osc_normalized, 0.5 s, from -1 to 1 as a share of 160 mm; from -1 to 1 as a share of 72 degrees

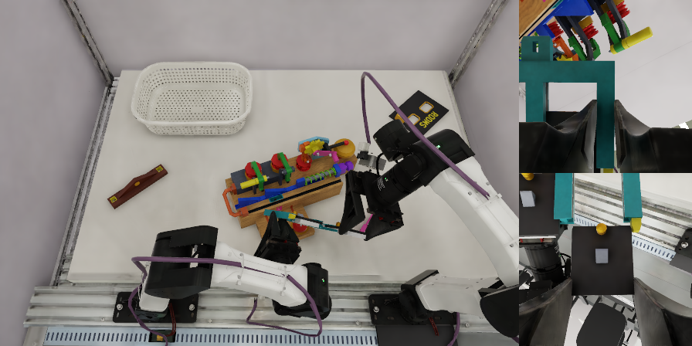R 111 -138 231, -10 48 -87, -1 -87 -49, 62. L 152 21 179, 92 20 -35, 1 86 51, 18. Camera -182 46 958, 50 1 -86, 1 -100 -1

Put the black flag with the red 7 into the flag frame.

[-0.001, -0.002, -0.003, 0.000, 0.000, 0.000, -0.07, 0.000, 0.000, 0.000, 0.000, 0.000, 0.000, 0.91]
